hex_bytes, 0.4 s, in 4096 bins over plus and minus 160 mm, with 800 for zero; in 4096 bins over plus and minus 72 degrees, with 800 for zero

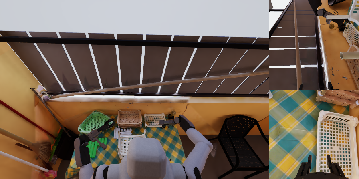R 306 1204 580, -54 82 20, -5 -27 96, 37. L -170 910 464, 78 0 63, 1 100 -2, 62. Camera 1280, 1 73 68, 100 -2 0

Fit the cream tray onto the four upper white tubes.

7EA8008047FC7F780A7D17FA7EC7FA7FE7FC8011B4
